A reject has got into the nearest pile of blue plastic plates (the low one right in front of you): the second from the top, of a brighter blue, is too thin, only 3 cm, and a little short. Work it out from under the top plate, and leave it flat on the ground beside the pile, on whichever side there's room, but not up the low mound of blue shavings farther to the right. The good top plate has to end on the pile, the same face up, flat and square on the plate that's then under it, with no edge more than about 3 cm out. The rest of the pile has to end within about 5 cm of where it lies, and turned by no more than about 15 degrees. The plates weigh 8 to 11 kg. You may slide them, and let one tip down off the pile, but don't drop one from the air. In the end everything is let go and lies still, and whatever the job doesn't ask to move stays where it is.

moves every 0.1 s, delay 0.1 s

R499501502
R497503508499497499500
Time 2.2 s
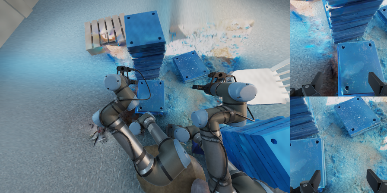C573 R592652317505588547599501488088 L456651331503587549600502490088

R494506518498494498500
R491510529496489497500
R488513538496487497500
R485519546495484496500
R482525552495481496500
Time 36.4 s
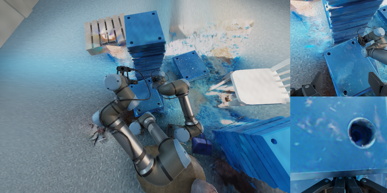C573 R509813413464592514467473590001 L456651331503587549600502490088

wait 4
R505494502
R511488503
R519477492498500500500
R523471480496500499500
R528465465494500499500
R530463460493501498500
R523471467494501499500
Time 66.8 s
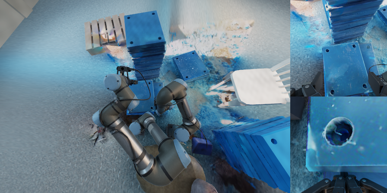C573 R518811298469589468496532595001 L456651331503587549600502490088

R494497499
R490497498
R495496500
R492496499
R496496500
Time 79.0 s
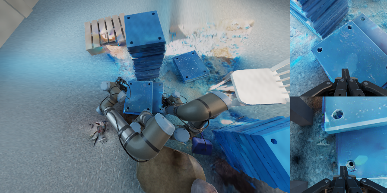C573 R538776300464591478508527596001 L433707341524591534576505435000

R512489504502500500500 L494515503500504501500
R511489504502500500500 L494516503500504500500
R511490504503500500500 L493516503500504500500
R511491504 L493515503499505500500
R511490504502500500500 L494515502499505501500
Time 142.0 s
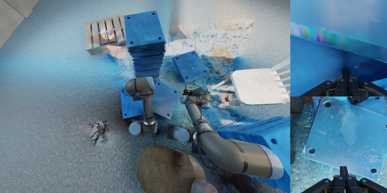C573 R585736317463593502507500600001 L484813352501600501488501401000

L496500496
L496501495
L496501495
L496501495
L496502494
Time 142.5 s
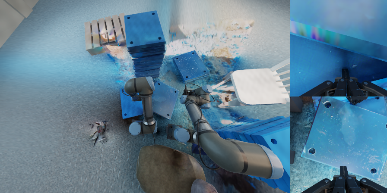C573 R585736317463593502507500600001 L483813351501600501488502401000

L496502495
L497502496
L497501495
L497500495
L496499494
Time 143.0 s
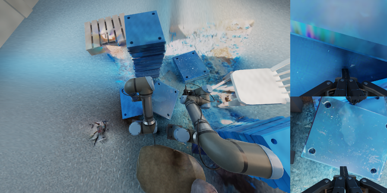C573 R585736317463593502507500600001 L483813350501600501488501401000

L496498496
L496498497
L497499498
L497500499
L498501499
L500500500
hold
L501499500
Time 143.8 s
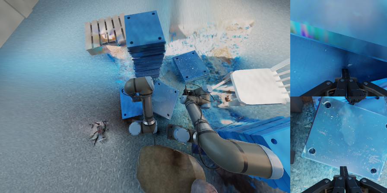C573 R585736317463593502507500600001 L482813349501600501488501401000

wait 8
L498500500
L497500500
L495500500500499499500
L494499499
L492499499
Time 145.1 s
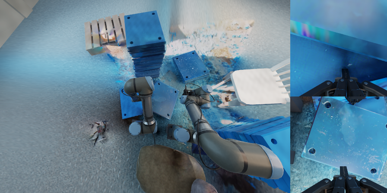C573 R585736317463593502507500600001 L482812349501600501489501401000

L491500498500498501500
L491501498
L491501498
L491501497499498501500
L491501497
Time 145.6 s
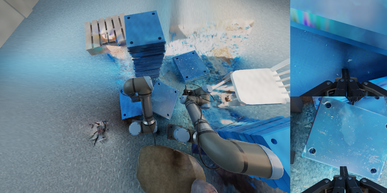C573 R585736317463593502507500600001 L480812349501600501491502400000

L492501496
L491501497500498501500
L491501497
L491500498
L491501497499498500500
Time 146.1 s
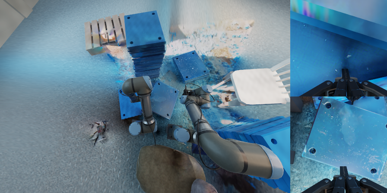C573 R585736317463593502507500600001 L477812349501600502493502400000

L492501497
L491501498
L491500498500499501500
L491500498500498501500
L492500498
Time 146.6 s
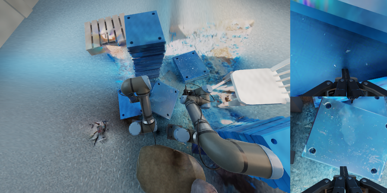C573 R585736317463593502507500600001 L474812348501600501495501400000

L491500498
L491500498500498500500
L491500498
L491500499
L492500499499498501500
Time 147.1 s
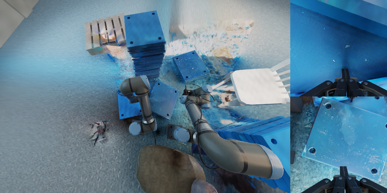C573 R585736317463593502507500600001 L472812348501600501497501400000

L491500498
L491500498
L490500498500498501500
L491500499
L491500499
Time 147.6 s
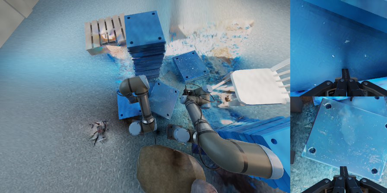C573 R585736317463593502507500600001 L469812348501600501499501400000

L491500498500498500500
L491500498
L491500498
L492500499500499501500
L491500498
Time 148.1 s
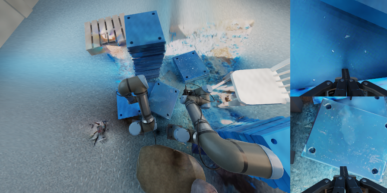C573 R585736317463593502507500600001 L467812347501600501501501400000

L491500499500498501500
L491500498
L492501499500498500500
L492500498500498500500
L491500498
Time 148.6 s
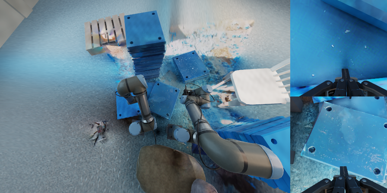C573 R585736317463593502507500600001 L464812347501600501503501400000

L491500498499498501500
L491500498
L491500499499498501500
L491500499
L491500499500498501500
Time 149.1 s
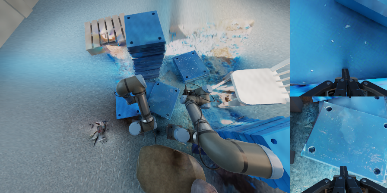C573 R585736317463593502507500600001 L462812346501600500505500400000

L491500499
L490500499500498501500
L490500498500498500500
L491500498
L491500498500498500500
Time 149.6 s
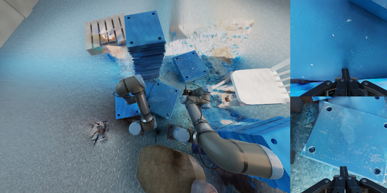C573 R585736317463593502507500600001 L459812346501600501508501400000

L491500499
L491500499500498501500
L491500498
L491500498500498501500
L491500498
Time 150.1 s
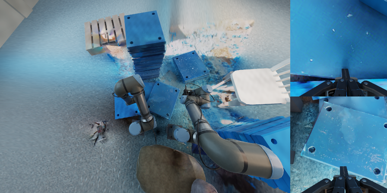C573 R585736317463593502507500600001 L457812346501600501509501400000

L491500499500497501500
L491500498
L491500498
L491500498499498500500
L491500499
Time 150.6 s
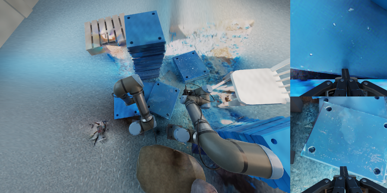C573 R585736317463593502507500600001 L454812345501600501512501401000

L491500499
L491500499500499501500
L491500499500498501500
L489500499
L486500499
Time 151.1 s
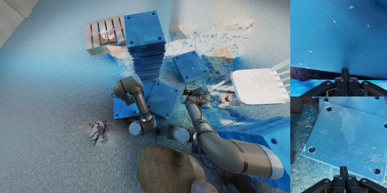C573 R585736317463593502507500600001 L452812345501600500514500401000

L489500498500498501500
L483501498
L489501498
L485501498500497501500
L491501498
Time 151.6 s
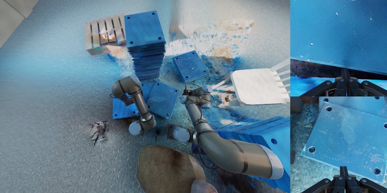C573 R585736317463593502507500600001 L450812345501600500516500401000

L488501497
L492501498500499501500
L490502497
L493502498500498501500
L491503498
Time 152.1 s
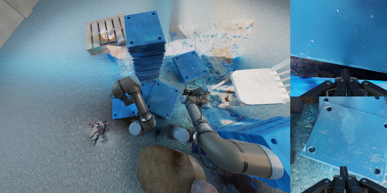C573 R585736317463593502507500600001 L448812345501600501517501401000

L494502498
L490504497
L490504497
L493502498
L491505497
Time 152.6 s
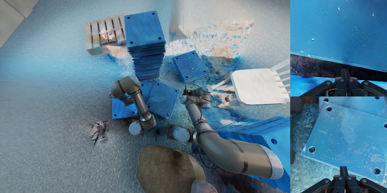C573 R585736317463593502507500600001 L447812345501600501518501402000

L493501498499498501500
L490502497
L493498498
L494498499
L495498499
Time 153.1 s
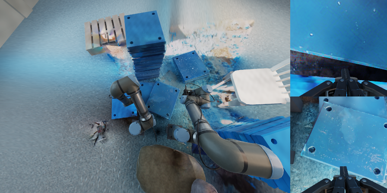C573 R585736317463593502507500600001 L445812344501600500520500402000

L496500499
L496501499
L496502500
L500500500
hold
L501499500
hold
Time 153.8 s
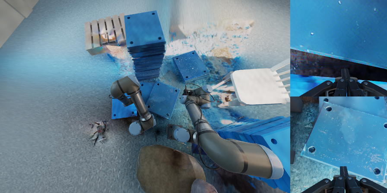C573 R585736317463593502507500600001 L445812344500600500520500402000

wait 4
L499500499
L498501499
L496502499500501499500
L495503499
L494504498
L493504498
L492503498
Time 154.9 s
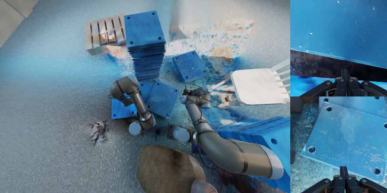C573 R585736317463593502507500600001 L445813344502600501519500402000

L491503498
L494503499
L495504498
L495503499
L495504499
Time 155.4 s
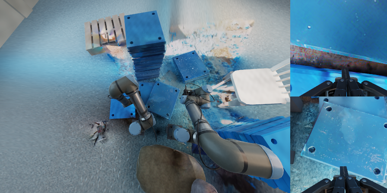C573 R585736317463593502507500600001 L442814343501600500519500402000

L495504499500501500500
L495504498
L495503499
L496503499
L497504499
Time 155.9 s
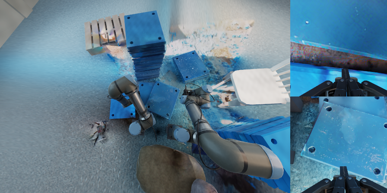C573 R585736317463593502507500600001 L440815343501600500518500402000

L497504499
L497504499
L497503499
L498503499
L497503500
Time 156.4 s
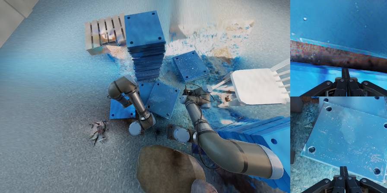C573 R585736317463593502507500600001 L439816342501600500518500402000

L497503500
L497503500
L498504499
L498503499
L497502499
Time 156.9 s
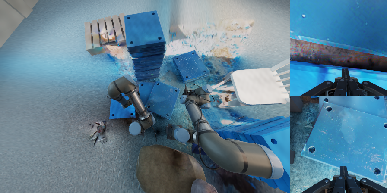C573 R585736317463593502507500600001 L438817342501600500518500402000

L497500499500501500500
L498500499
hold
hold
L499501500
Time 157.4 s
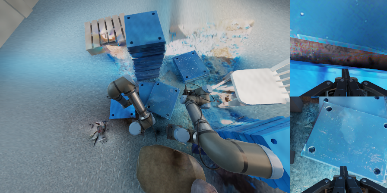C573 R585736317463593502507500600001 L437817342501600500517500401000

L499502500
L500500500
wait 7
R502506501500501499500 L500495500
R504511503500501498500 L500489500
R506516504500502497500 L500484500
R506516504499502497500 L500483500
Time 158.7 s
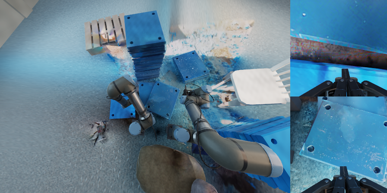C573 R586738318464593503508500600001 L437815342501600500517500402000

R506516503499503498500 L500484500
R505514503499502498500 L499486500
R505514503499502498500 L499486500
R505514503499502497500 L499485500
R505516503499503497500 L499483501
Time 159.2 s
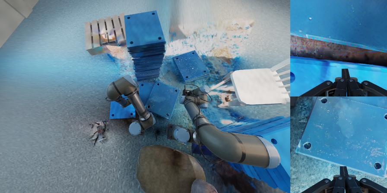C573 R588745320468595503511501599001 L437808342501600500517500401000

R506516504500502497500 L498484500
R506516504499502498500 L498484500
R505514503499502498500 L498486500
R505513502499502498500 L497486501
R505512504500502498500 L495486501500501499500
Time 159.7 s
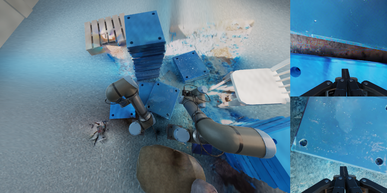C573 R591751321471596503515501599001 L436801342501600500517500401000

R505513503500502498500 L493485501
R505513503499503498500 L493484502500501498500
R505514502499502497500 L493484502500501498500
R505514503499502497500 L492484503501501497500
R504511504 L493487502
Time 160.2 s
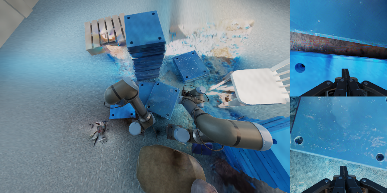C573 R593757323475597503518501598001 L434794342504600500516499401000

R504511503499502498500 L492487502501501498540
R504511503 L492487502500501499540
R505512503500502498500 L490485503500501498540
R505512504500502498500 L491485503500501498540
R505512503500502498500 L491485503500501498540
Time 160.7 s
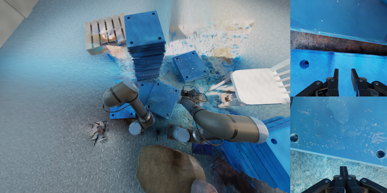C573 R595762324478597503520501598001 L431788343507600500514499401034

R504512503499502498500 L491485503500501498540
R504512503499502498500 L490485503501501498535
R503509503 L492489503501501498522
R503509503500501498500 L493489502501501499509
R504509503500501498500 L493488503500501499500
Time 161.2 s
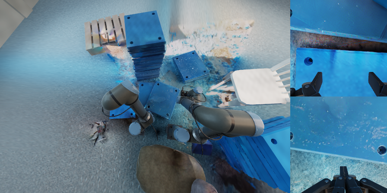C573 R597767325481598503523502597001 L428782344510599501512500401088

R505512503500502498500 L490485503500501498500
R505513503499502498500 L490485503
R505512504 L490485502500501498500
R505512504499502498500 L491485502501502498500
R504512503500502498500 L490485503501502498500
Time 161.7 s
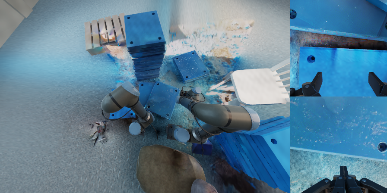C573 R599772327484599503525502597001 L425776344513599500511499401088

R503509503 L493489503
R503509502500501498500 L492488503500500499500
R504510502499502498500 L492488502500501498500
R505512503499502498500 L490484503
R504512504499502498500 L491485503500501498500
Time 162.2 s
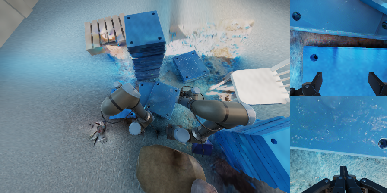C573 R601776328487599502528501596001 L422770345516599501509499400088

R504512504 L491485503500501498500
R505512504500502498500 L490485502500501497500
R505512504500502498500 L490485502501501498500
R504509503 L492488502
R503509503500501498500 L493489502501501499500
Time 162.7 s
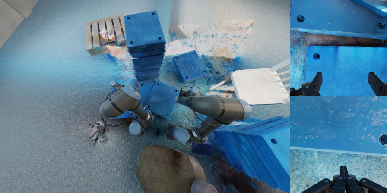C573 R603782329490599502531501595001 L418764346519598500507499400088

R503509503500501498500 L492488503500501498500
R504512503499502498500 L490485503500502498500
R505512503499502498500 L490485503500501498500
R505512503499502498500 L491485502500501498500
R505512503500502498500 L490485503501501498500
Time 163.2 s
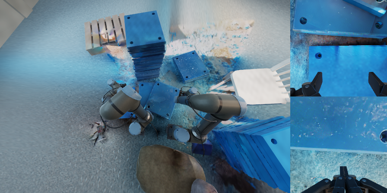C573 R604786330493600501533501594001 L415758347522598500505499400088

R504512504500502498500 L490485502501502498500
R503509503 L492488502
R503509503499501498500 L493488502500501498500
R504510503499502498500 L492487502
R505512503499502498500 L490485503500501498500
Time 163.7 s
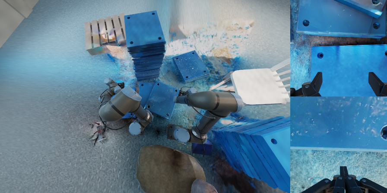C573 R606791332496600501535501593001 L412752347525597500503499400088

R505512503500502498500 L490485502
R505512503500502498500 L491485503500501498500
R505512504500502498500 L491485502500501498500
R504511503499502498500 L491486503501501498500
R503509503 L492489502501501498500
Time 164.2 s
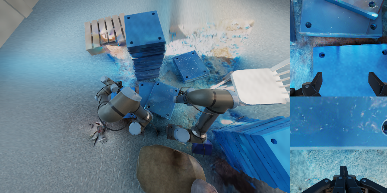C573 R608796333499600501538500592001 L409746348528596500501499400088

R501505501 L493489502
R500502501 L493490502
L493490501500501499500
L493491501
L494491501
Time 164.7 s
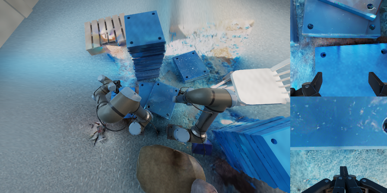C573 R609798334500600500539500592001 L406741349530595500500500400088

L495493501500500499500
L495493501
L495494501
L496495501500501499500
L496495501
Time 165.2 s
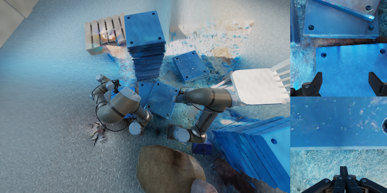C573 R609798334500600500539500592001 L405738349532595499500500400088

L496496501
L496497501
L496497501
L496497501
L497498500500500499500
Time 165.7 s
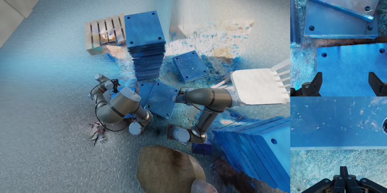C573 R609798334500600500539500592001 L404736350532595499499500400088

L497498500
L497498501
L497498501
L497498501
L497498500
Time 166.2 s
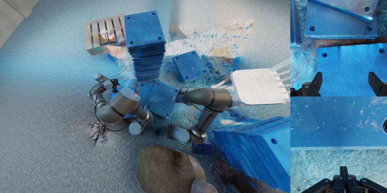C573 R609798334500600500539500592001 L403735350533594499499500400088

L497497500500501499500
L497497500
L497498501
L497499501
L497499501
